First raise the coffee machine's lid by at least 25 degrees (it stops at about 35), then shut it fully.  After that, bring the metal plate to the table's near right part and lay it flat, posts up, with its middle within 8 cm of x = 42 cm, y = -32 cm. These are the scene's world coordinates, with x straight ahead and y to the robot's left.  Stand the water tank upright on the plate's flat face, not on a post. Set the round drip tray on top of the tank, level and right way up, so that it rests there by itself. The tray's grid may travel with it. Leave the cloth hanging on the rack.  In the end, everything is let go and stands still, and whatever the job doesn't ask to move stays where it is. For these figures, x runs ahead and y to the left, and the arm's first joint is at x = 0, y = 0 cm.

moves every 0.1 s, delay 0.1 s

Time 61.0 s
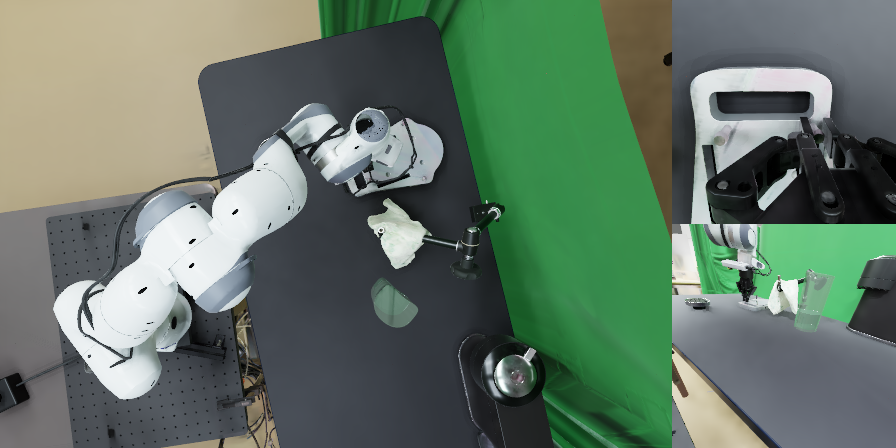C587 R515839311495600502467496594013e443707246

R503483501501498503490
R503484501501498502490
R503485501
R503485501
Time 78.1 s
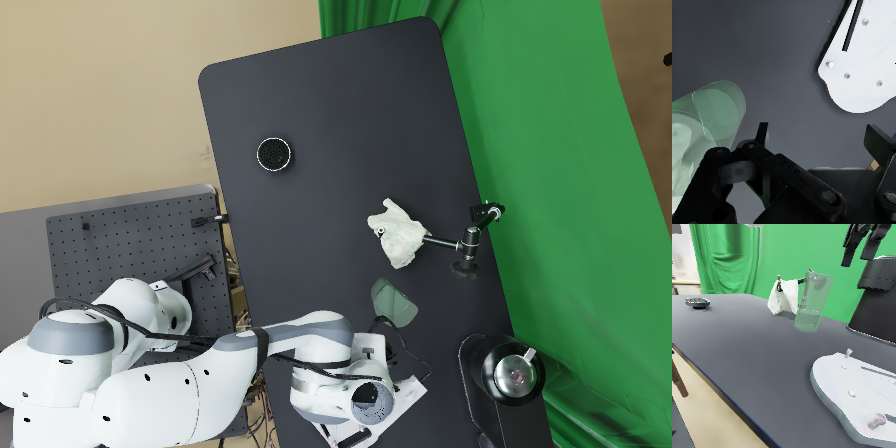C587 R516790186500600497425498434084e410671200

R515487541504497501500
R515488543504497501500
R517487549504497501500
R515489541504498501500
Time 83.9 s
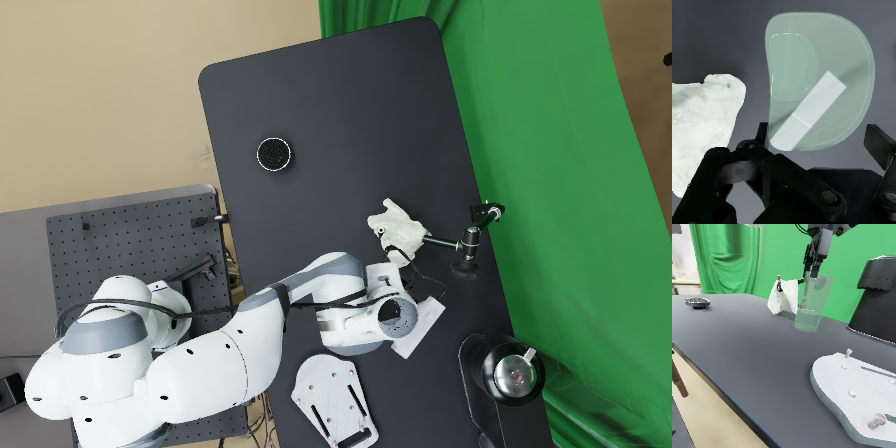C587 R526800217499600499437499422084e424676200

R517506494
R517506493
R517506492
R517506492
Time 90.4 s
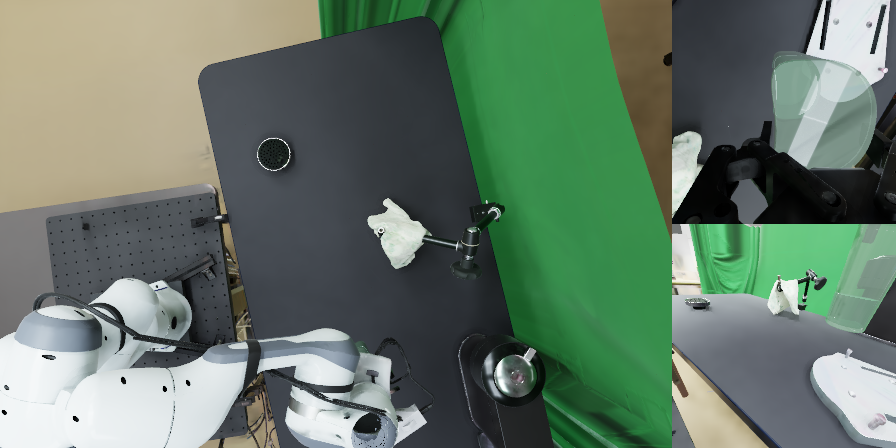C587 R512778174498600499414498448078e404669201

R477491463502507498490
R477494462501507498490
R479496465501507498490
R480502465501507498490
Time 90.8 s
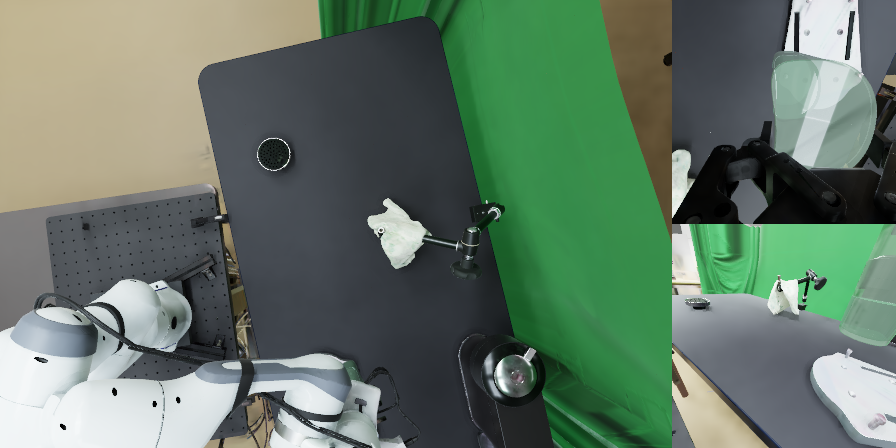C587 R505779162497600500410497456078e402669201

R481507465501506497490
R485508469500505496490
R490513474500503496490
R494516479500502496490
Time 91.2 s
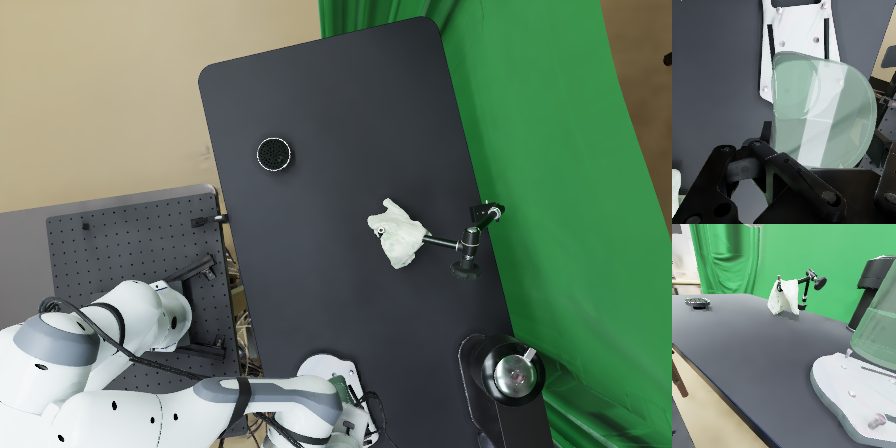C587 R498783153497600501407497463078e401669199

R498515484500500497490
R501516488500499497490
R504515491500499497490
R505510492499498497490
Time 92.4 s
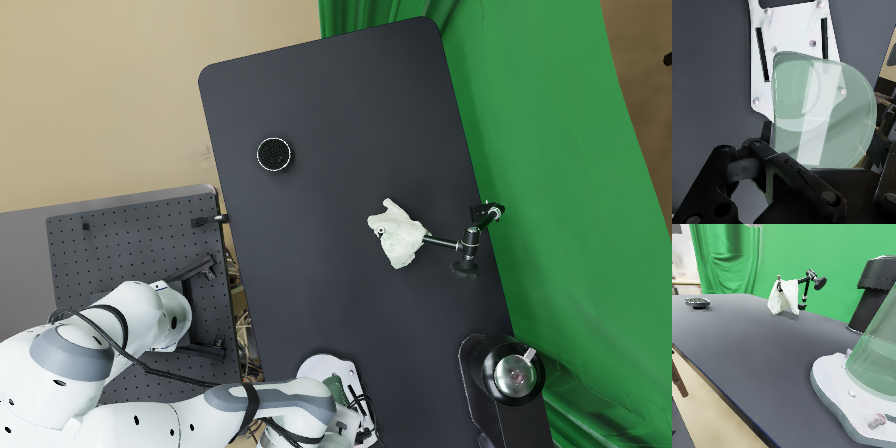C587 R496795151498600502406499465078e405670195

R505499492498498497490
R505498492498498497490
R504498492498499498490
R504498492
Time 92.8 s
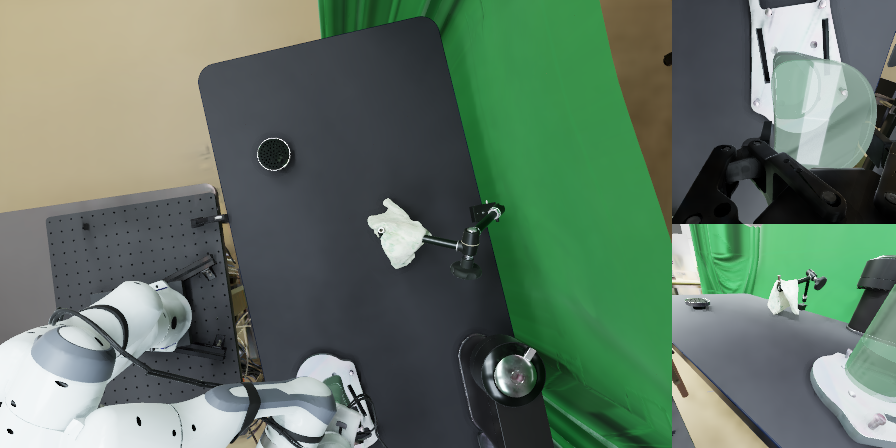C587 R497796151498600502406499465078e406670195

R503498493
R502498495
R501498497
R501498499
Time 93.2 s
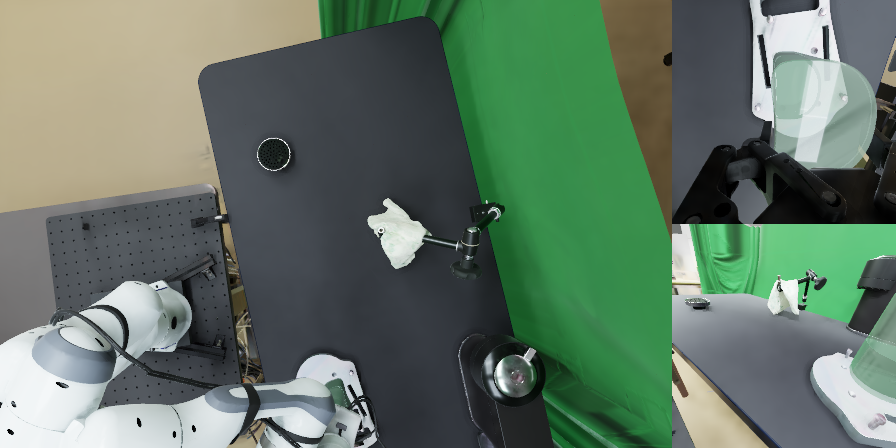C587 R497795149500600500407500464078e406670195

hold
hold
hold
R501498500500499500514
R501498500500499500507
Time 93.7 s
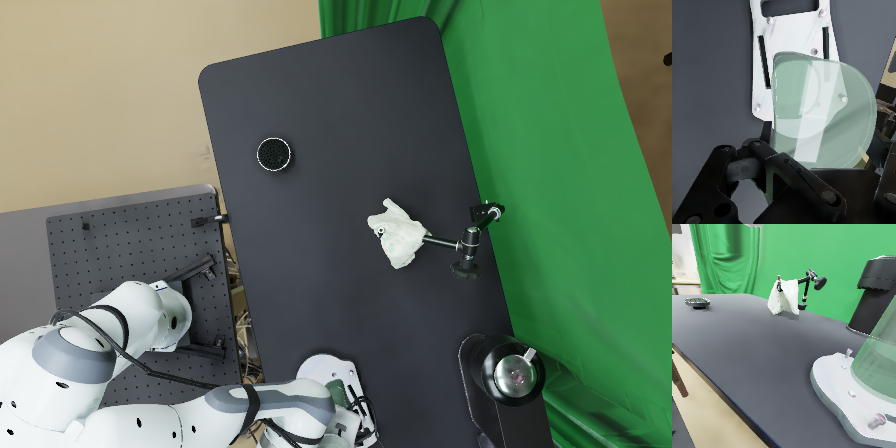C587 R497795149500600500407500464078e406670195

R501498500500500500507
hold
R496504503
R494506504
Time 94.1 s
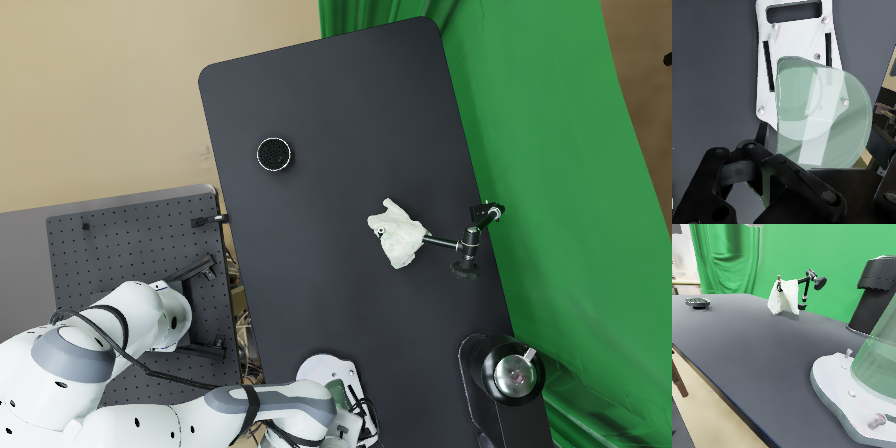C587 R499793148501600499407501464084e406670195

R494506504
R495505503
R496504503
R498503502
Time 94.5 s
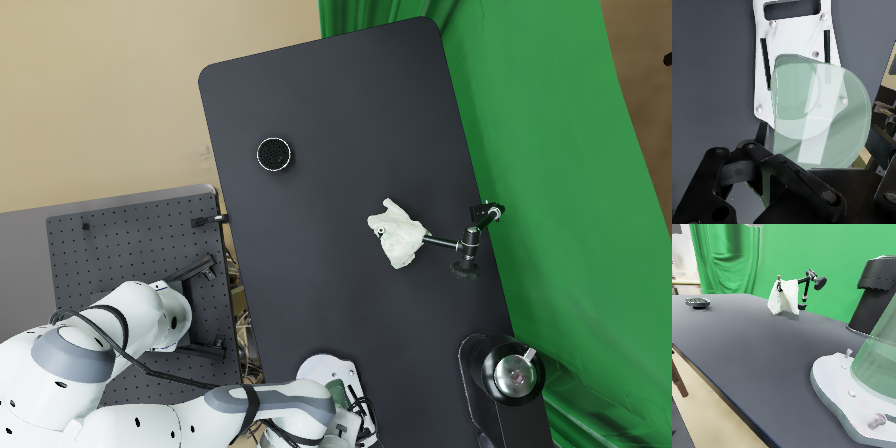C587 R498795149500600500407500464084e406670195

hold
R499493505
R499486508
R499479512
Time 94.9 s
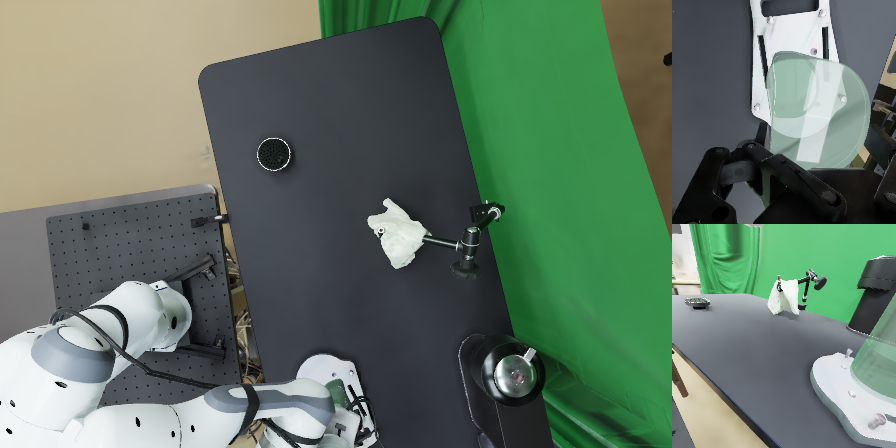C587 R497795149499600500407499463084e405670196

R498472515
R497468519
R497466523
R495469533501503498500
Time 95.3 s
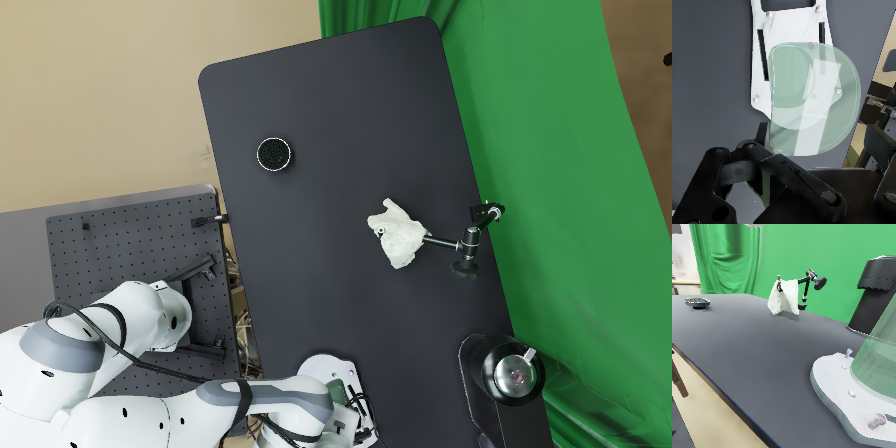C587 R496788153498600499407498463084e401669200

R493474542501505498500
R492480542501505498500
R489486546501506498500
R488491548501507498500
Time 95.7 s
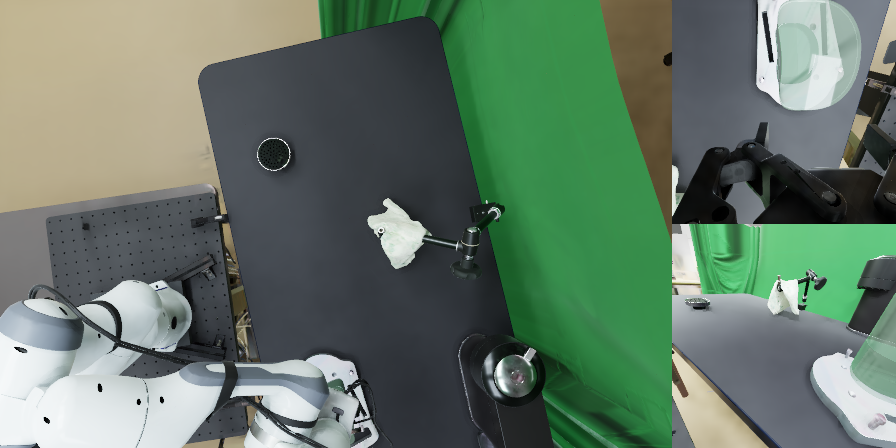C587 R494782163498600499406498466084e395668206

R487493551501508498500
R490494540501506498500
R490495540501506498500
R490496542501507498500
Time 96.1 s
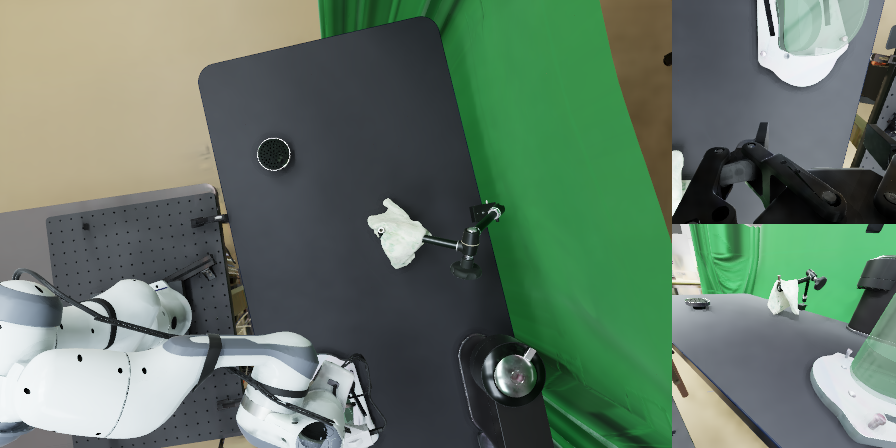C587 R492781176498600499405498470084e389668211

R490498547501508498500
R492497538501506498500
R491498539501506498500
R491499541501507498500
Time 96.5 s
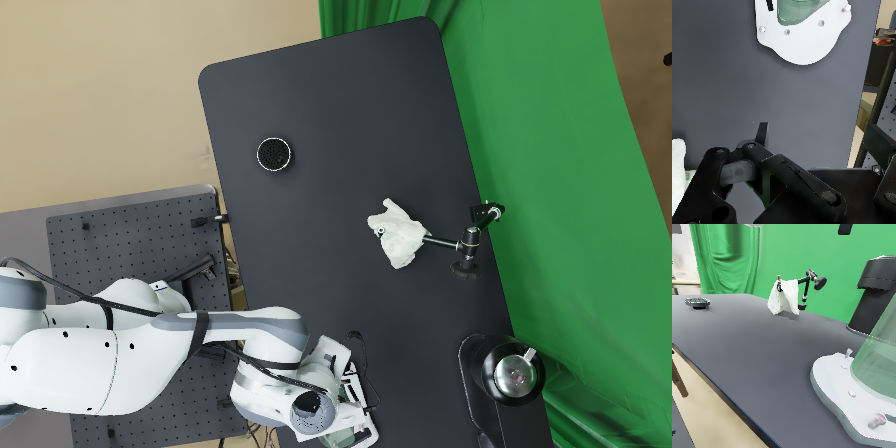C587 R489782187498600499403498475084e384669215

R490500547501508498500
R492499538501506498500
R492499539501506497500e478504506
R492500541501507497500e479504504
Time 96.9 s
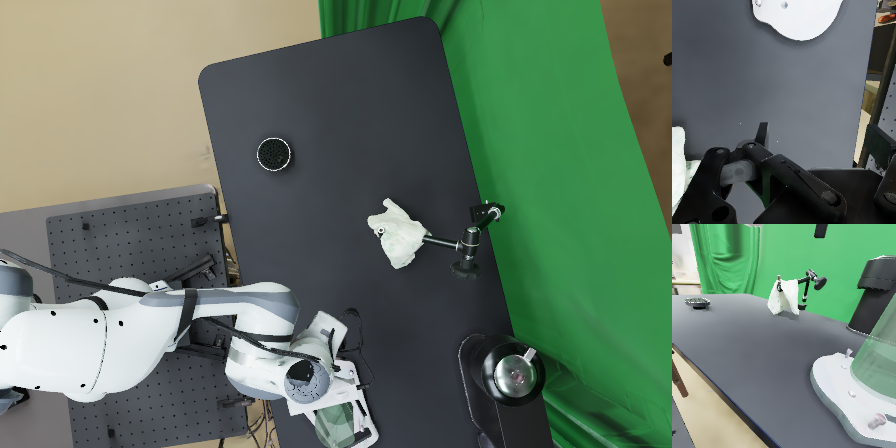C587 R487783198498600499402498480084e380670217

R491501547501508497500
R494500537501506497500
R494501538501506497500
R494502540501507497500
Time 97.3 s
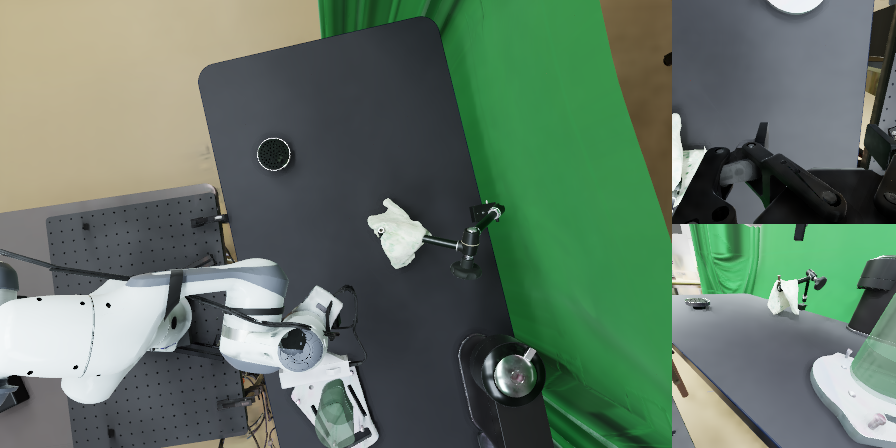C587 R484784210497600499401497485084e376670218

R494504545501508497500
R496502536501506497500
R496503537501506496500
R497504539502507496500
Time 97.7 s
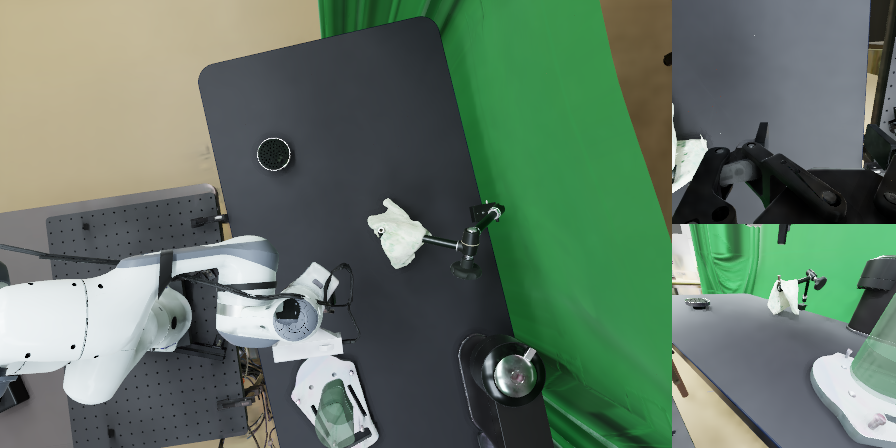C587 R481786221497600499401496490084e374671220

R496505545502508496500
R498504536501506496500
R498504538501506496500
R498505540501507496500
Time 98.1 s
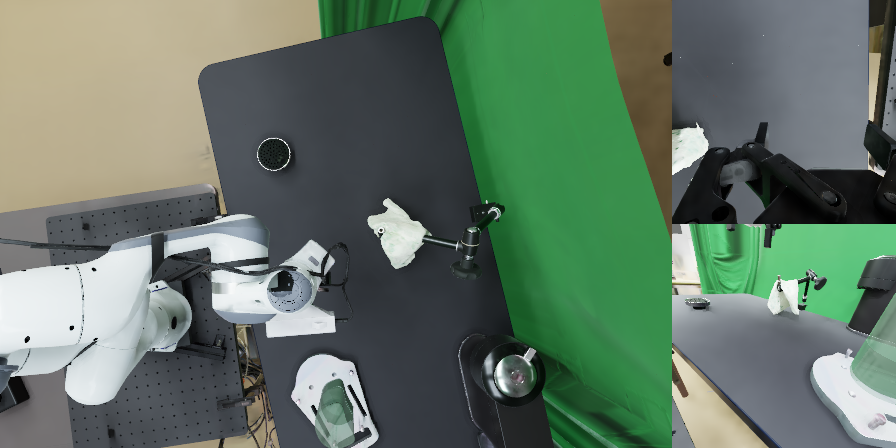C587 R478788232497600499400497496084e373671221

R498507546502508496500
R500506538502506496500e503499497
R500507540502506497500e507498496
R500508543503506497500
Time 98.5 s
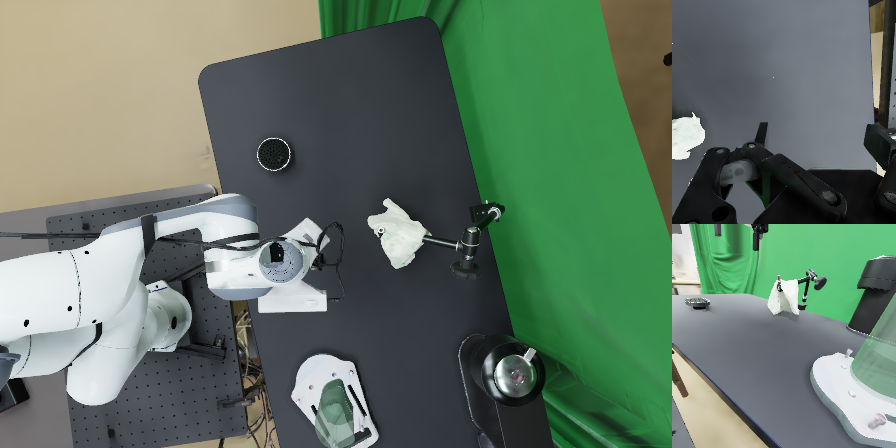C587 R476790243498600498400498501084e373672221

R499510549503507498500
R501507542503506498500
R502507545504506498500
R502508548504507498500
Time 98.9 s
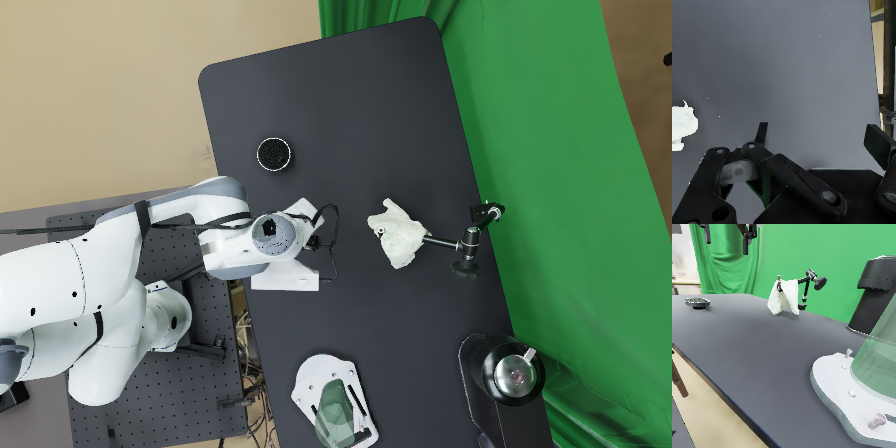C587 R473793253499600497400499506084e375671222

R501509553504507499500
R501507545504506499500
R502508545504506499500
R503509545503506499500
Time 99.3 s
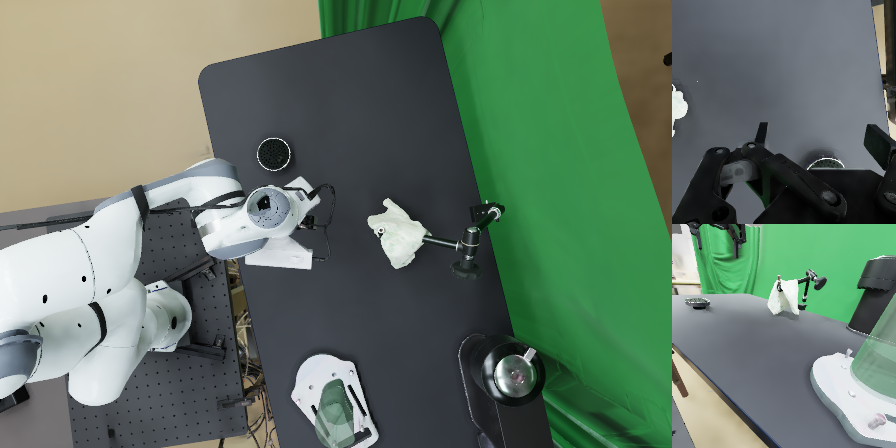C587 R471796265499600498401499511084e379671222

R502511550503507499500
R504508540503505499500
R504509542503506499500
R505510544503506499500
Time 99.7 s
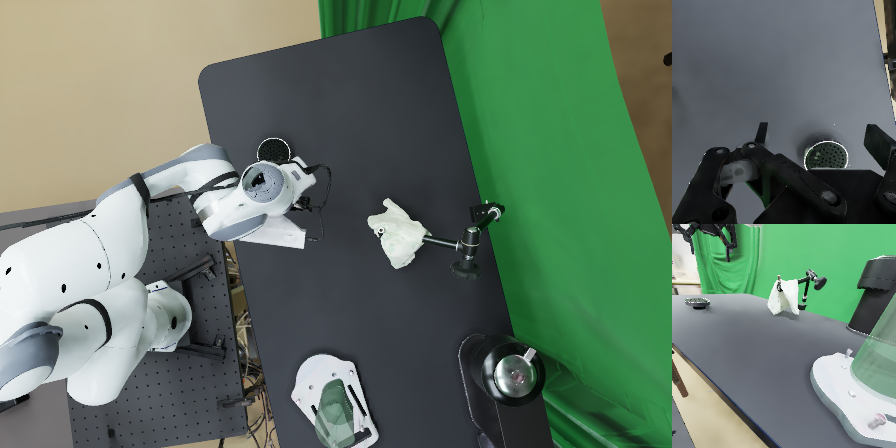C587 R469799275499600497401500516084e386670222

R503512550503507499500
R503509543504506500500
R502510546506506501500
R502511549506506501500
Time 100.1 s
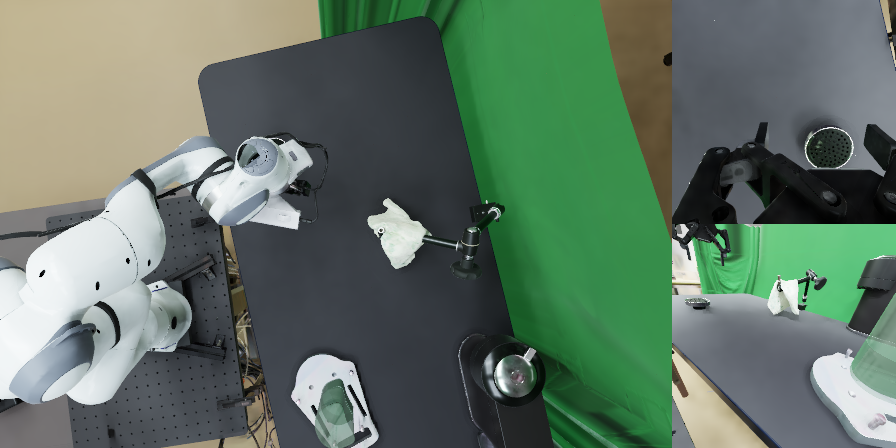C587 R468803285501600495402502520084e398671220

R500514555506507501500
R498512548507506503500e564515487
R495516549507506504500e559519497
R496520548505506503500
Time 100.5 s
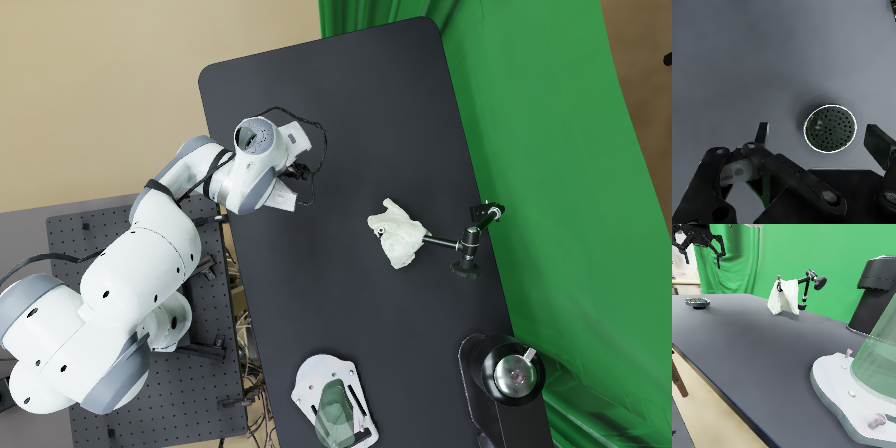C587 R467807296501600497403502525084e415673216

R496522551504507501500
R496518543503506501500
R497523541503506501500
R499525539502505501500
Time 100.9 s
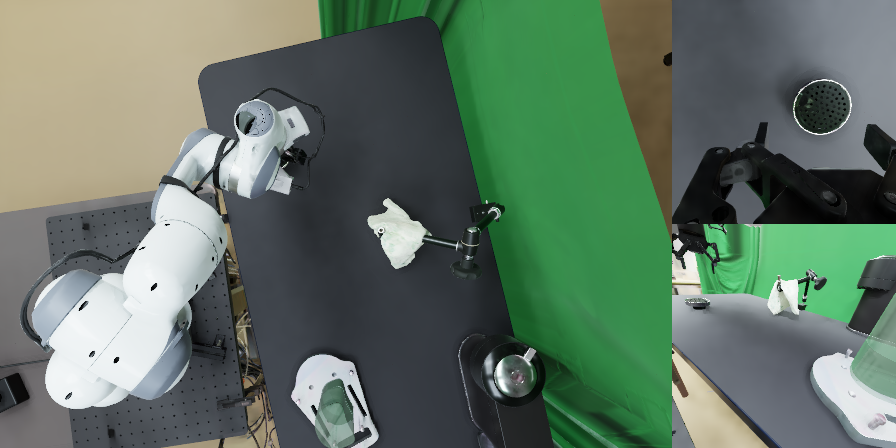C587 R464812306501600499405501530084e426679219

R499527538502505501500
R498525536502505501500
R499525529502504501500
R501523523502503501500
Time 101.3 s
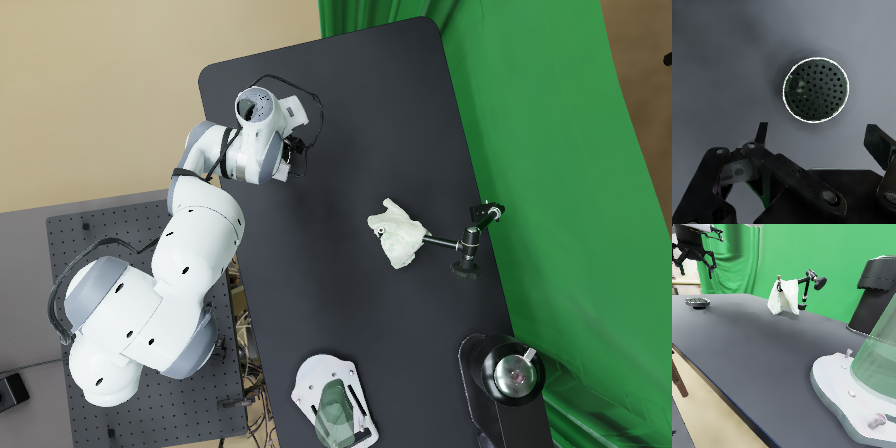C587 R463818314500600499406501534084e433684223

R503521518
R503518516
R503516515
R502514514
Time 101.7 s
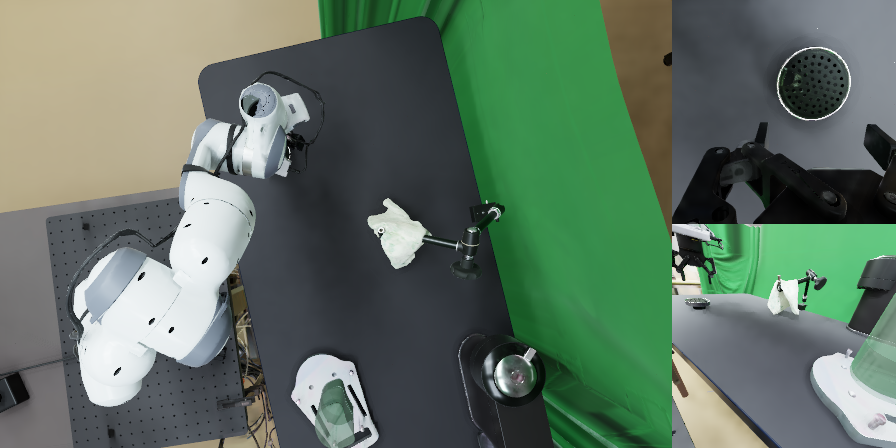C587 R463823316499600499406500535084e437688226

R501513514
R501513513
R501512513
R501510511
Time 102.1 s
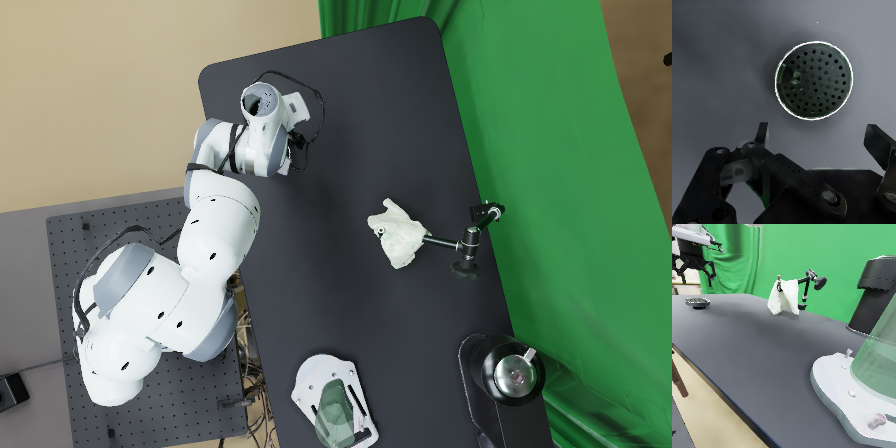C587 R463826318499600499406499535084e438689227

R502507510
R502505509
R502504509
R502504509
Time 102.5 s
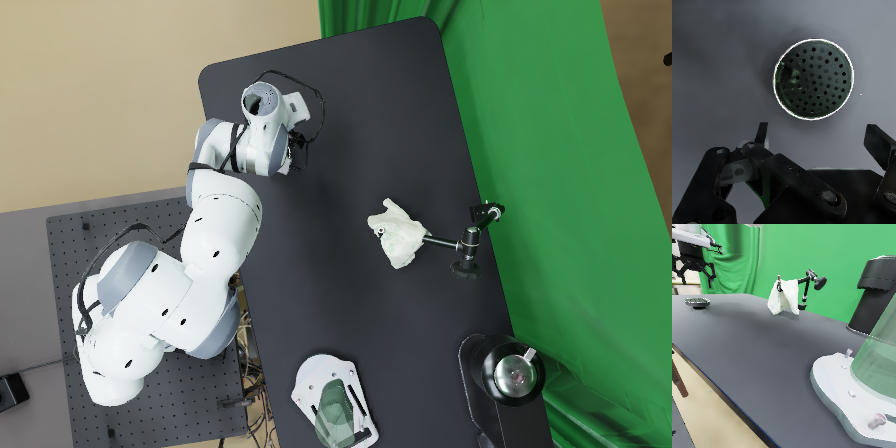C587 R463826319499600499407499536084e439690228

R501504507
R500503505
R500502502
hold
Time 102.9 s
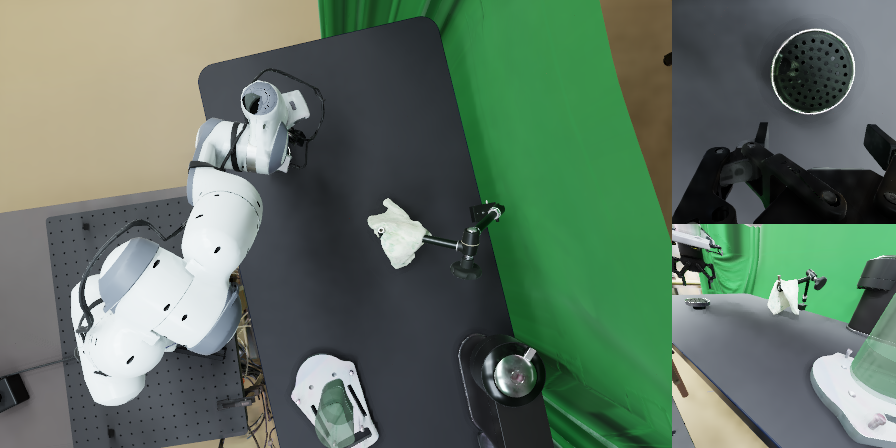C587 R463828320500600500407499536084e439691229

hold
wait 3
R500508500
R499517501
R498525501
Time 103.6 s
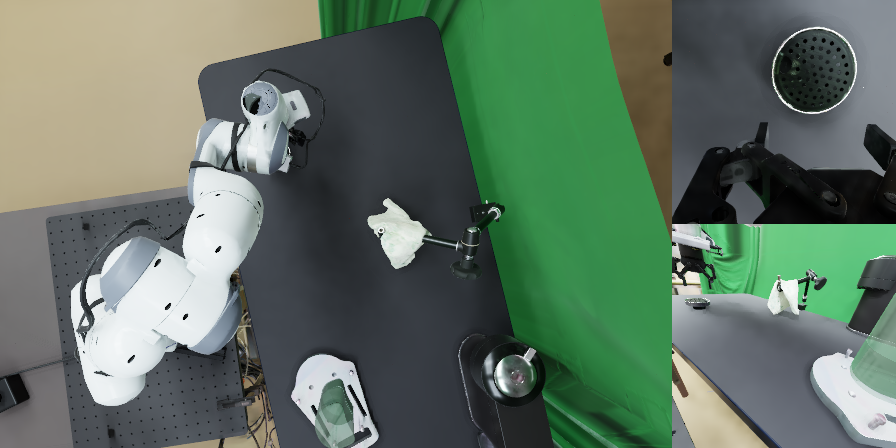C587 R464829320500600501407500536084e440692230

R497529502
R498529503
R499527503
R500524502
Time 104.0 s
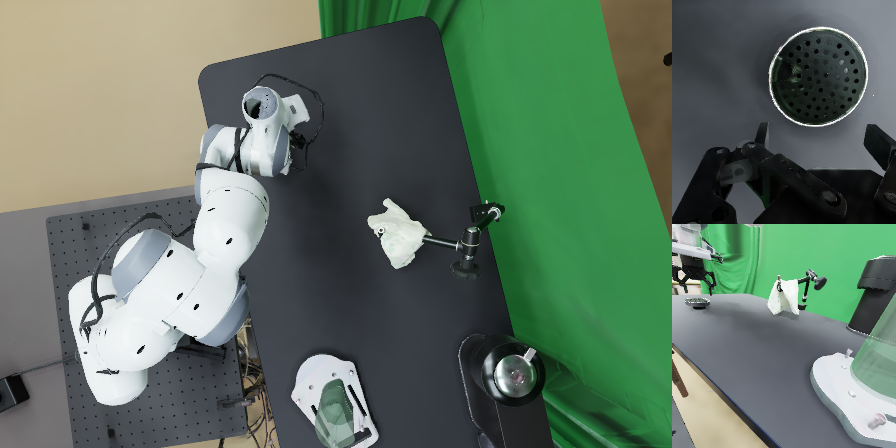C587 R463837320500600500407500536084e443696233

R500521501
R500516501
R498511498
R498506496
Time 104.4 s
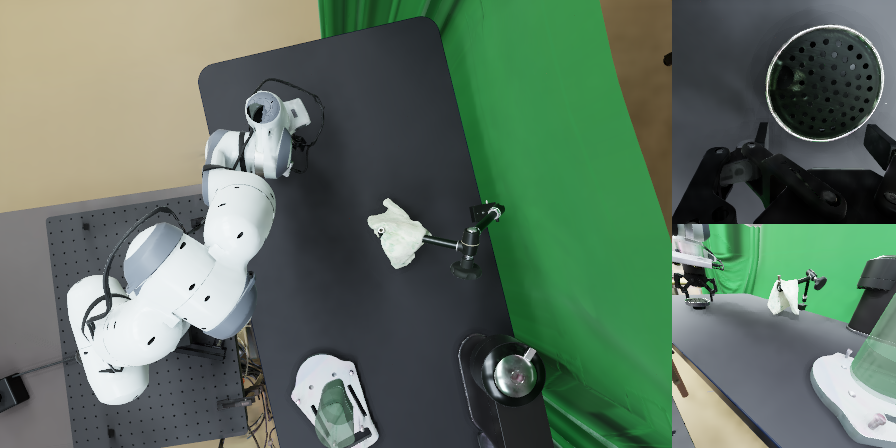C587 R462843320500600500407499536084e445699235

R497504494
R496502492
R494501490
R493501488
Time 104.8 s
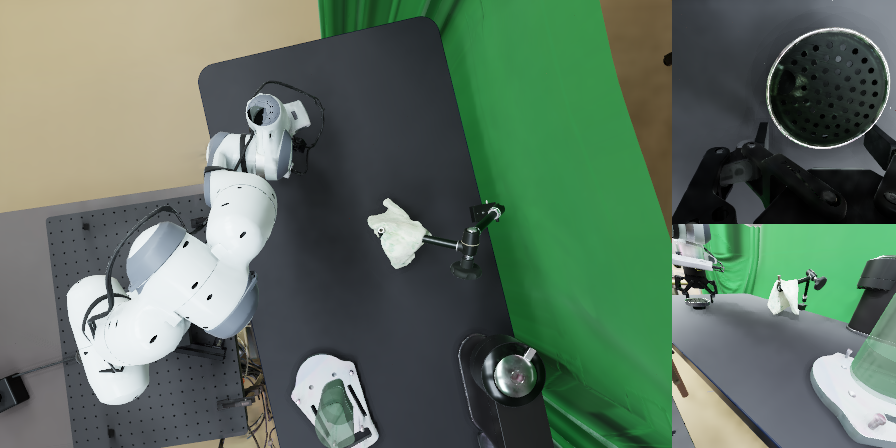C587 R462844319500600501407499536084e445700235

R495499490
R496498491
R498496492
R498496493
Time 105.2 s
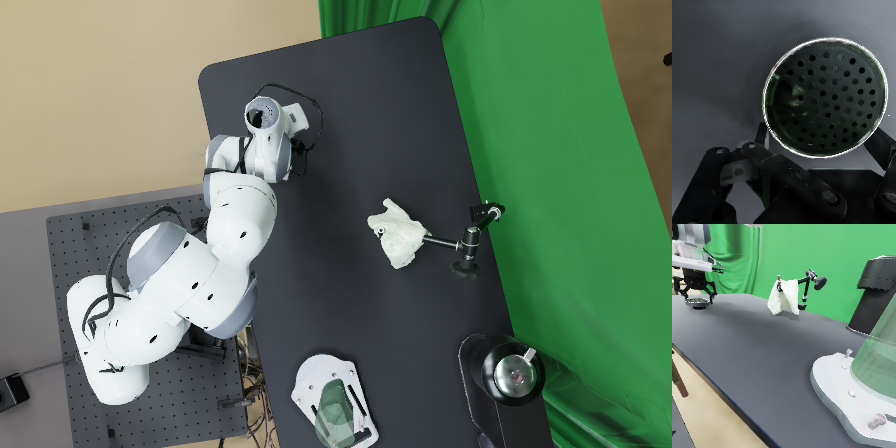C587 R461845318499600501407499536084e445700234

R499496493
R499496493
R499496493
R500495494
R500496496
R500497498
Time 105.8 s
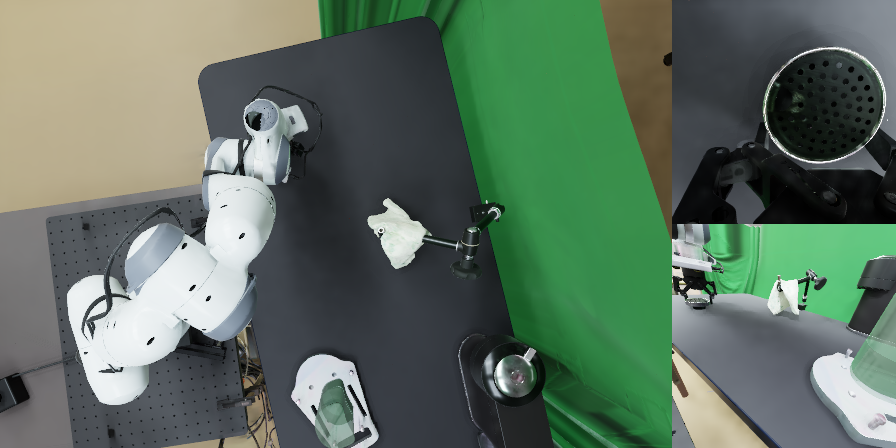C587 R461844316500600501407499536084e445699234

hold
hold
R499501502
R499501502
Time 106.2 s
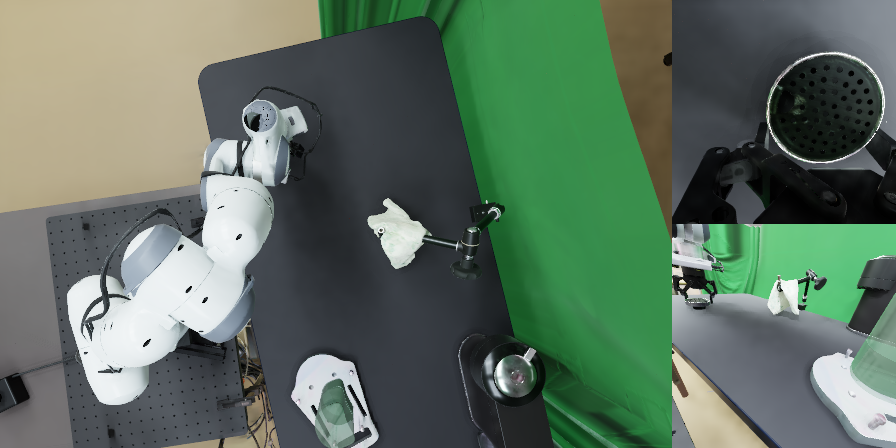C587 R461843316500600501407500536084e444698234

R499501502
R499501502
R499501502
R499501502
R499501502
R499501502
R499501502
R499501502
R500501501
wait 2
R500502501500500500460
R500501501500500500460
R501501501500500500460
R501501501500500500460
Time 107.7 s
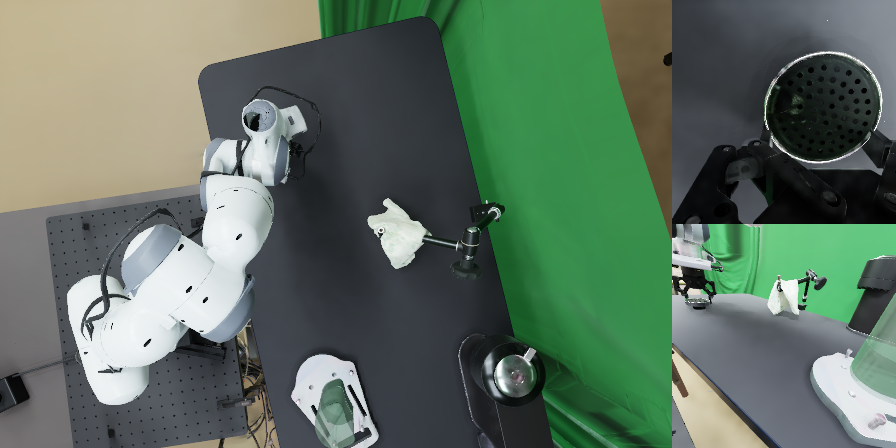C587 R461843316500600501407500536078e444698234

R501501501500500500460
R501501500500500500460
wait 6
R501492496
R502483493
R504471483
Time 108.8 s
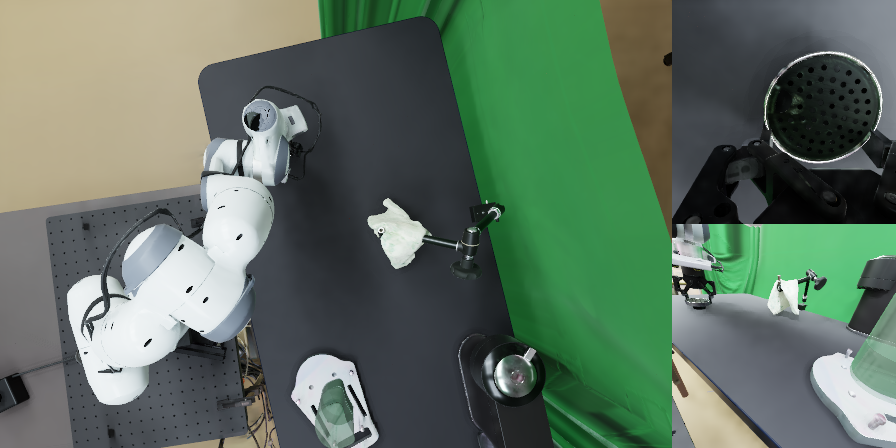C587 R461843316500600501407499536078e444697232

R505461473
R507452457
R508445444497499498490
R508443434496499498490
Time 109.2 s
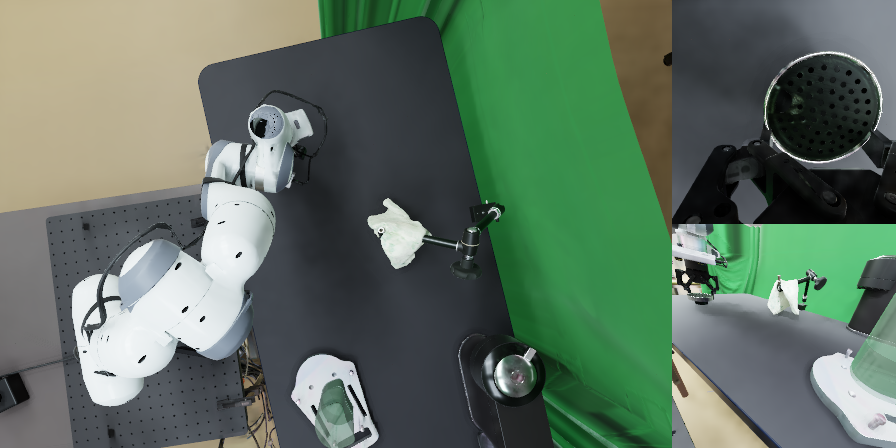C587 R465834311498600505407496537078e442692225

R503457444495498497490
R502459441495498497490
R501460438495498497490
R504456431495498498490
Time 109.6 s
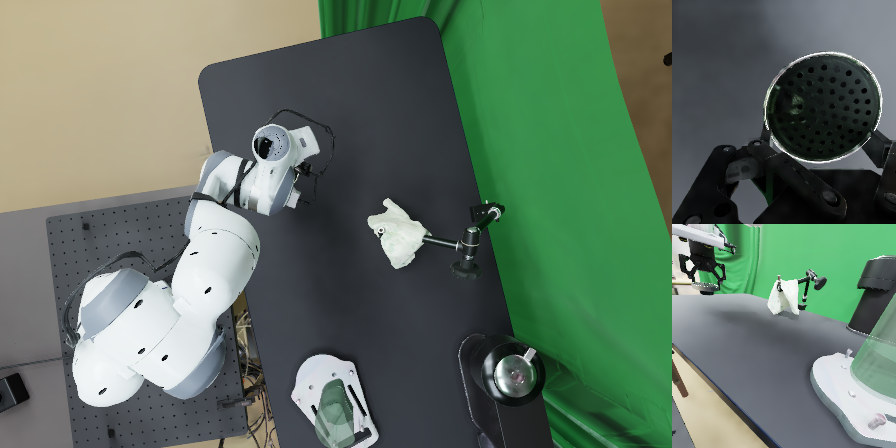C587 R468822299497600505407495537078e431681215

R509455423494498497490
R506469436493499495490
R505474435491499494490
R500484449491498495490
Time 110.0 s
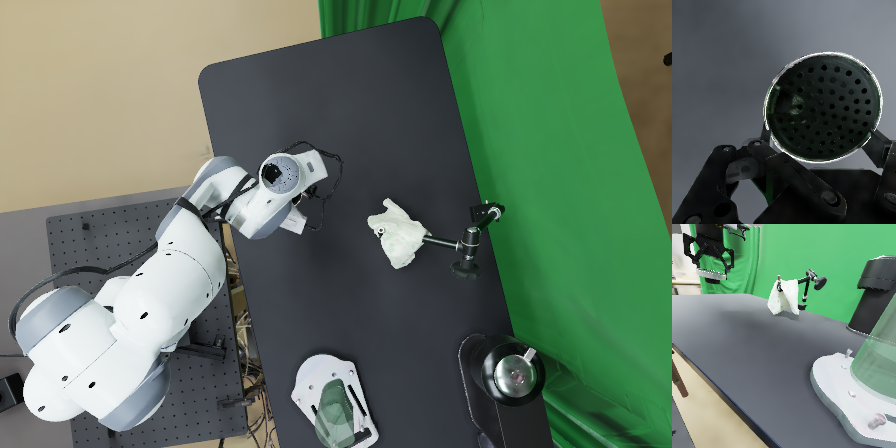C587 R471811285496600508407493537078e414673212

R503481448492498495490
R507478446492499495490
R509474444493499495490
R510471445495499495490
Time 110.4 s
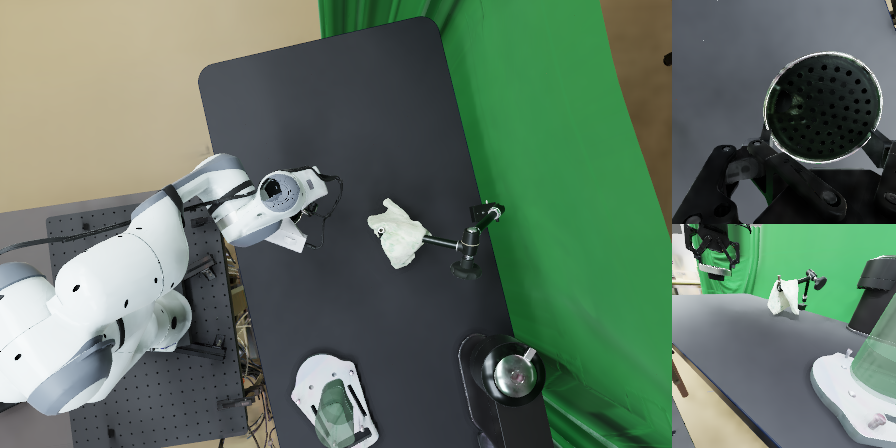C587 R473807273496600504407495537078e397670219

R509469447496499496490
R507469449497499496490
R506470450498500497490
R505470452498500497490e457504503
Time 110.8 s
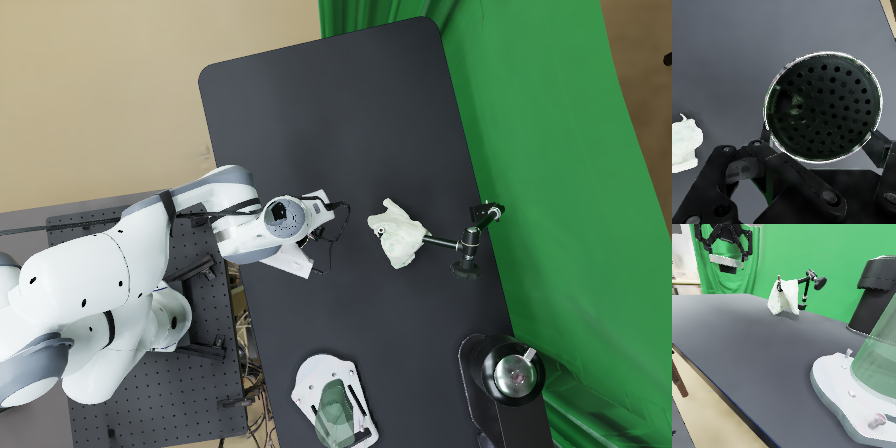C587 R478800259498600502407498536078e386670222

R503471453
R503471454
R503472454
R503472454
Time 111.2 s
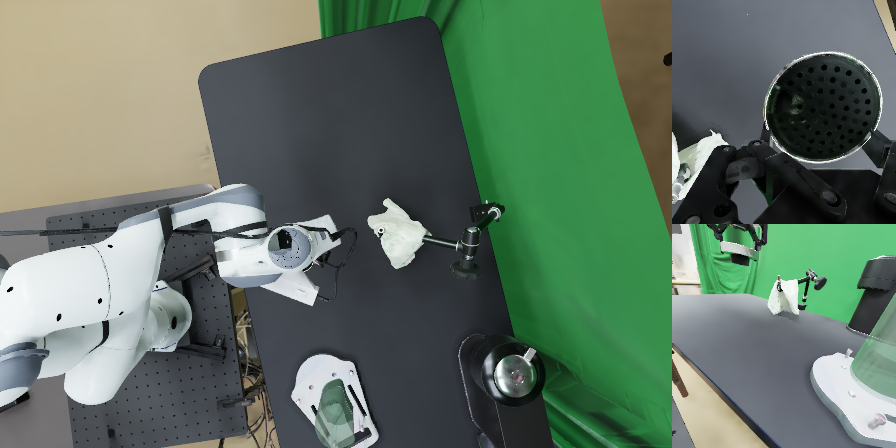C587 R481793246499600501407499537078e380670221

R503473453
R503474451
R503474451
R503475450
